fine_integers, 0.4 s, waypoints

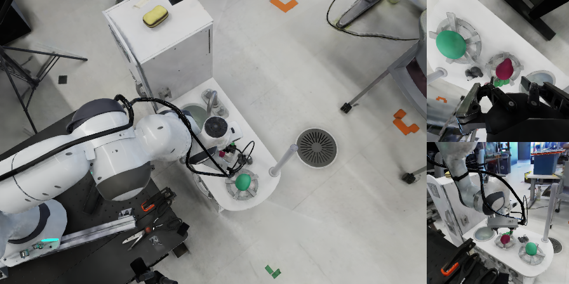R 618 -31 85, 9 7 -99, -56 83 1, 74. Camera 386 -348 1366, 17 26 -95, 84 -55 0
61809,-3117,8530,-8915,29018,700,7426

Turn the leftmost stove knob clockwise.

56666,-1534,9869,-2706,30253,1189,4730
